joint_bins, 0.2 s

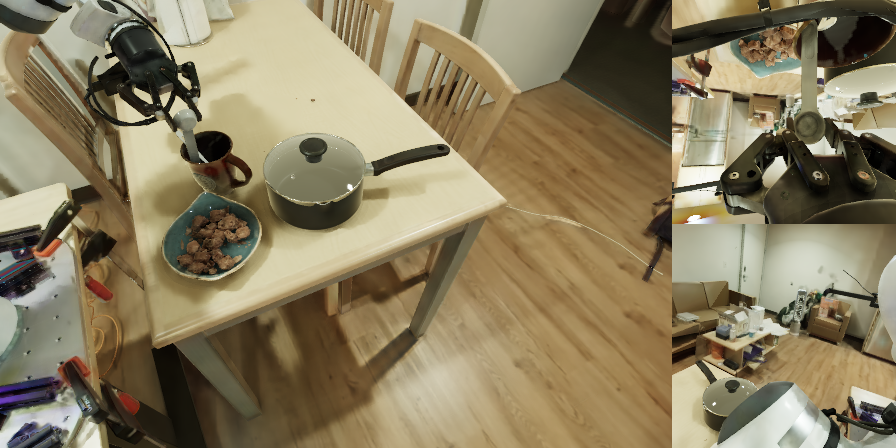R joints 74 26 -26 -123 -35 103 147, 394 185 205, 17 -85 -51, 98 21 -3, 42. Camera 356 -416 584, 31 54 -78, 87 -49 0

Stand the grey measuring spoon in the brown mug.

126 133 129 129 129 132 129 7
